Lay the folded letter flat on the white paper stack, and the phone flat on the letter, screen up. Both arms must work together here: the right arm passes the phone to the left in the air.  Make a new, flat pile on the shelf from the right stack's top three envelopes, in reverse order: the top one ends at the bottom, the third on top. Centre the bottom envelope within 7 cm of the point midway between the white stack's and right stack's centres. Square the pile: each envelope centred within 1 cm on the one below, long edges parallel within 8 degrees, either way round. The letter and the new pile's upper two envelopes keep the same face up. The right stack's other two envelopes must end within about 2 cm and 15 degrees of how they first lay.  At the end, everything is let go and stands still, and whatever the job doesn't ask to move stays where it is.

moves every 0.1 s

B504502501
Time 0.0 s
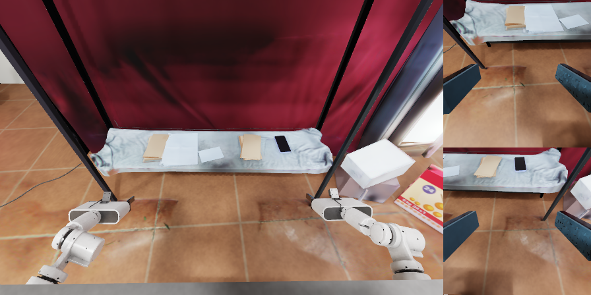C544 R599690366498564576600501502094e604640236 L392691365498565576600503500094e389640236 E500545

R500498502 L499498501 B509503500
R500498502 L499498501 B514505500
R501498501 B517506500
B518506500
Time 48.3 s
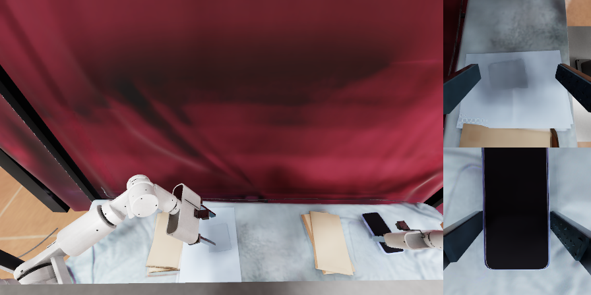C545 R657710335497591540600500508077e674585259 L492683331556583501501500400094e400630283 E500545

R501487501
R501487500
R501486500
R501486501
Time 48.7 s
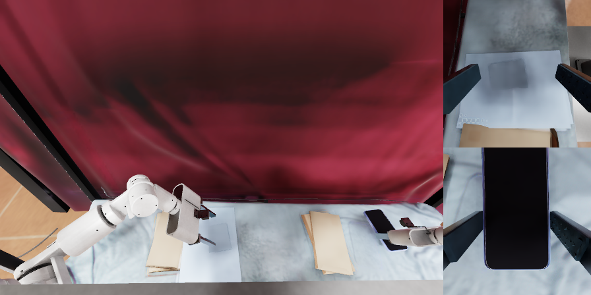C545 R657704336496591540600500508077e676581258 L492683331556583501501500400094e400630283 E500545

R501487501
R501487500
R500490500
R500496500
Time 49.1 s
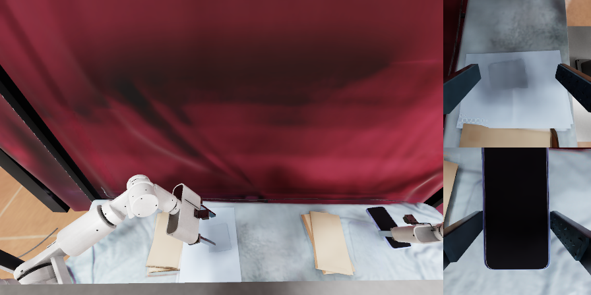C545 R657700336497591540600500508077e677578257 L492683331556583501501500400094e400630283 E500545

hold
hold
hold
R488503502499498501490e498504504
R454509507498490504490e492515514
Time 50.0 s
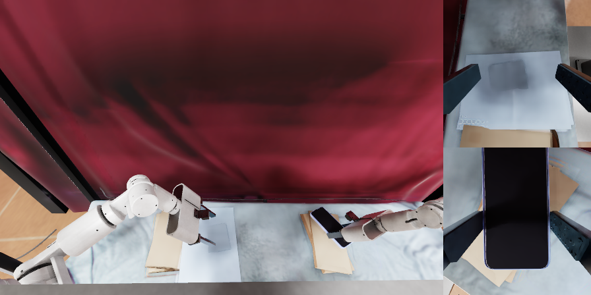C545 R609704339472592529589513545077e667591272 L492683331556583501501500400094e400630283 E500545

R380487495500469507490e462524540
R408485491501475505490e468516531
R445489492501484503490e479509519
R479496497500494501490e492504507
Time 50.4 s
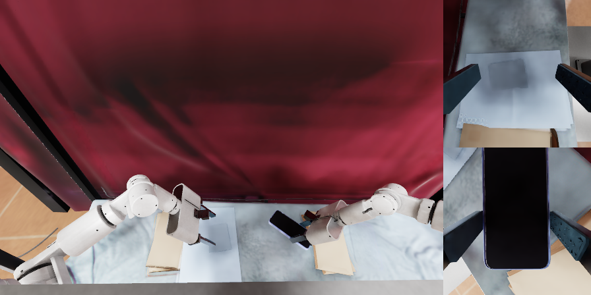C545 R568699335456589515564519574077e653599285 L492683331556583501501500400094e400630283 E500545

R496500500
hold
hold
hold
R494501501501498500490e497502502
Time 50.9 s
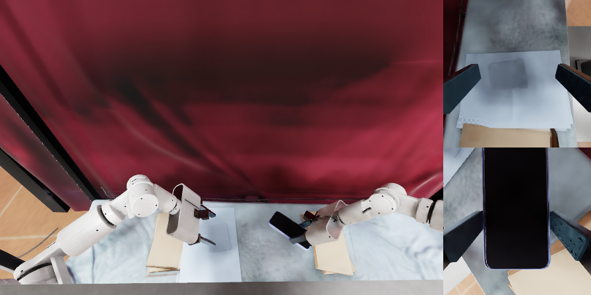C545 R568699335457589515564519575077e651599286 L492683331556583501501500400094e400630283 E500545

R476502502502492500490e485507511
R454503502503485499490e468511523
R436502501504480498490e454512531
R426498499505475498490e443510533
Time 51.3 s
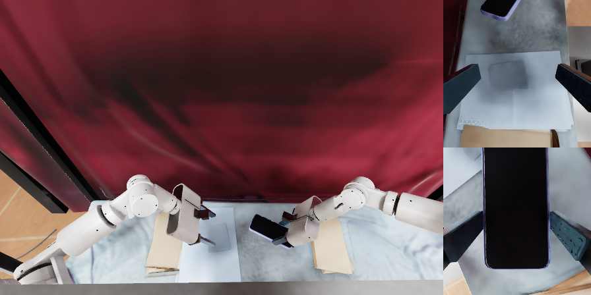C545 R551700335456589509548514587077e640603294 L492683331556583501501500400094e400630283 E500545

R421494496506473497490e437506532
R424491493506475497490e435502527
R434489491507477497490e442498520
R449490492506482497490e454496514
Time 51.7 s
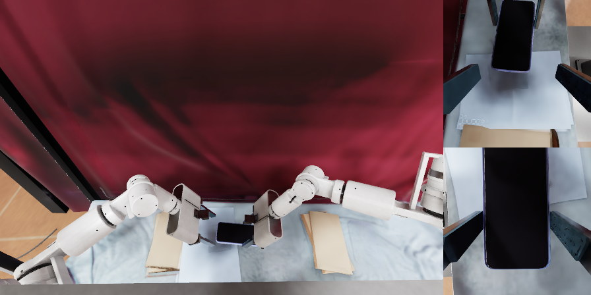C545 R520697333458591502512504599077e614604305 L492683331556583501501500400094e400630283 E500545

R469493494503489499490e471496508
R488497497501496500490e490498503
hold
hold
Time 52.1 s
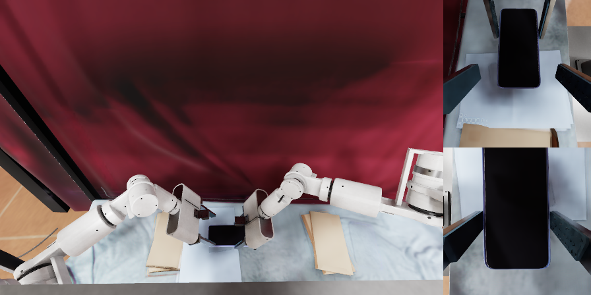C545 R512695331459591500502500600077e606603307 L492683331556583501501500400094e400630283 E500545

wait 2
L504505500
L507510500
L507511499
L506510499
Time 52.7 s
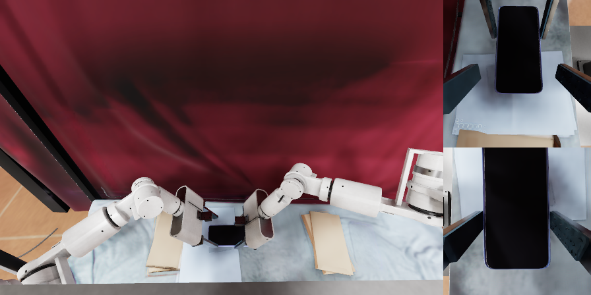C545 R512695331459591500502500600077e606603307 L494687331556583501501500400094e402630283 E500545

L506508499
L505507500
L504507500
L504507499
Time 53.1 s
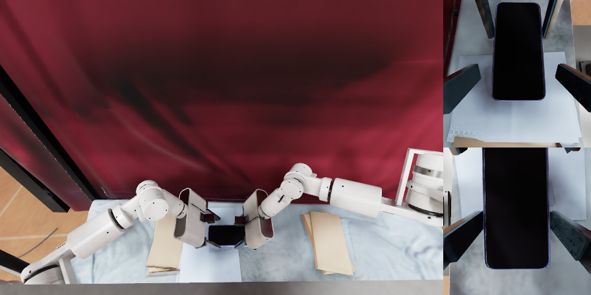C545 R512695331459591500502500600077e606603307 L496690331556583501501500400094e404630282 E500545

L504506499
L503505500
L503505500
L503504500
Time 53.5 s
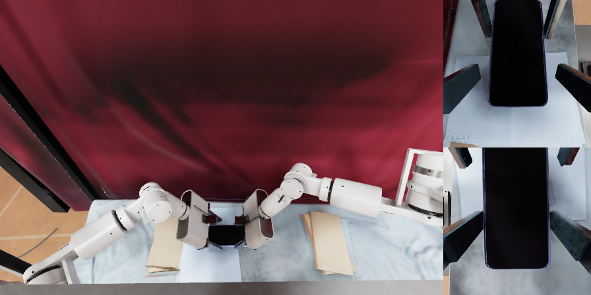C545 R512695331459591500502500600077e606603307 L497692331556583501501500400094e405631282 E500545

L502504500
L502504499
L502503499
L502503500
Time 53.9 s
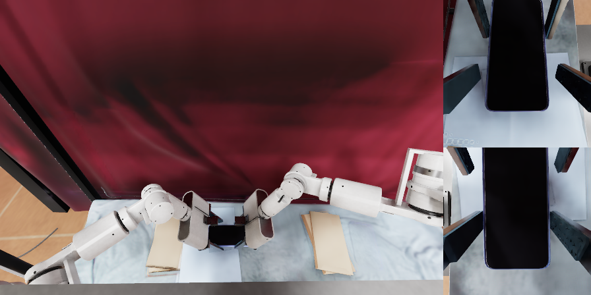C545 R512695331459591500502500600077e606603307 L498693331556583501501500400094e406631282 E500545

L502503500
L502503500
L502503500
L502503500
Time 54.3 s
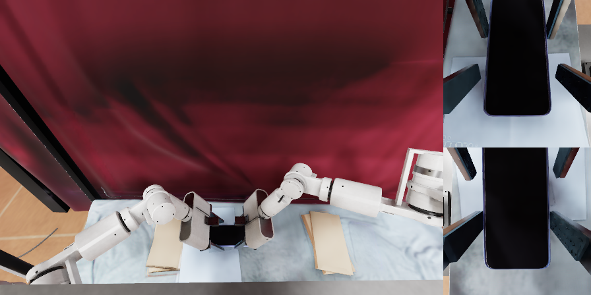C545 R512695331459591500502500600077e606603307 L499694331556583501501500400094e407631282 E500545

L502503500
L502503500
L502503500
L502503500
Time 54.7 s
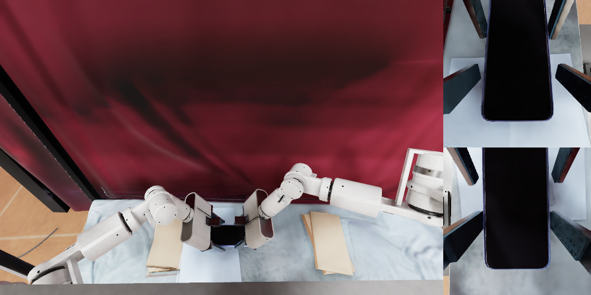C545 R512695331459591500502500600077e606603307 L500695331556583501501500400094e407631282 E500545

L501502500
L500501500500501500466
L500501500500501500466
L500500500500500500477
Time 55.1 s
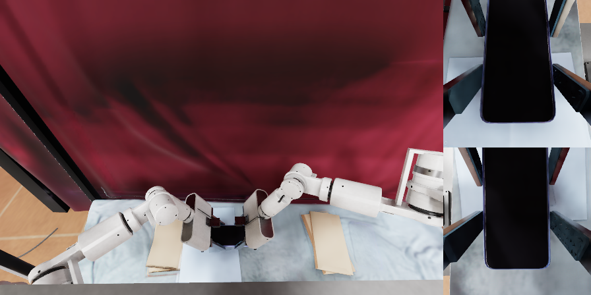C545 R512695331459591500502501600077e606603307 L500696331556583500501500400078e408631282 E500545

L500500500500500500484
L500501500500500500484
L500501500500500500484
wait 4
R500500500500500500517
R500500500500500500517
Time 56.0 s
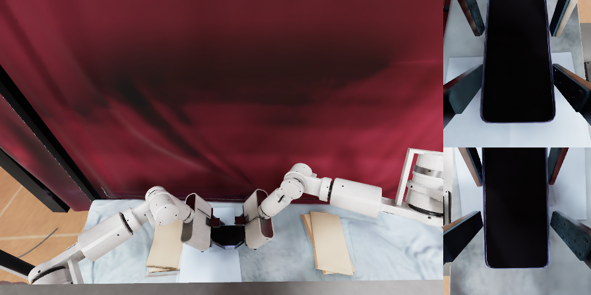C545 R512695331459591500502501600088e606602307 L500697331555583500501500400078e408631282 E500545

R500501500500500500510
hold
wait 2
R502494500
R503489500
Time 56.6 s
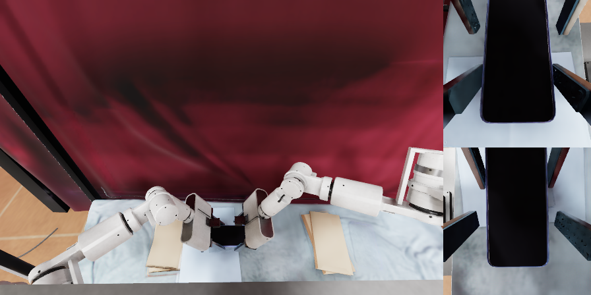C545 R512694331459591500502500600093e607602307 L500697331555583500501500400078e408631282 E500545

R504488500
R504487501
R504487500
R504487500
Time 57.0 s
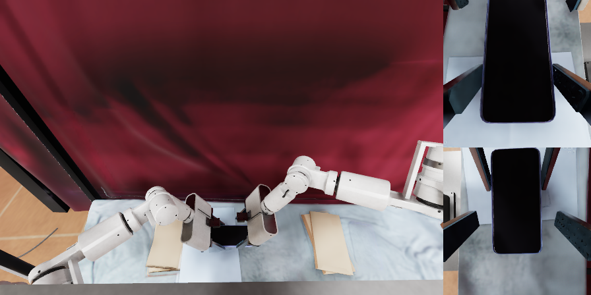C545 R514687331459591500502500600093e610599309 L500697331555583500501500400078e408631282 E500545

R503490500
R501496500
hold
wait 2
R512504511498506498500e502501499
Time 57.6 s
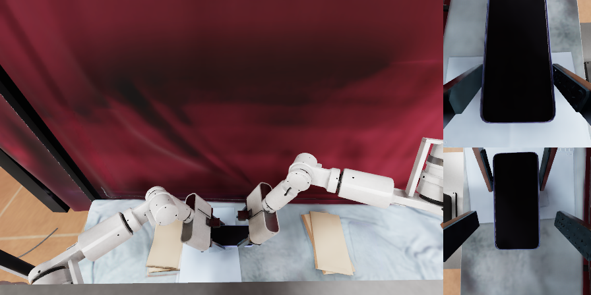C545 R515686332459591500503501600093e611598309 L500697331555583500501500400078e408631282 E500545

R543512535494522492500e509503497
R579519552490538487500e516505494
R601520550488545485500e521505493
R598518534488542486500e519504493
